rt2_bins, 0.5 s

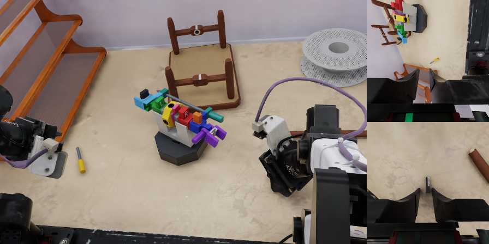R 184 -248 19, 40 50 -77, 75 -65 -4, 33. L 124 193 227, 47 -43 -77, -77 23 -60, 29. Camera -250 -196 701, 65 21 -73, 14 -98 -16

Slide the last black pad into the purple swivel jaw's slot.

0 128 128 128 128 128 129 161 128 128 128 128 128 128 170
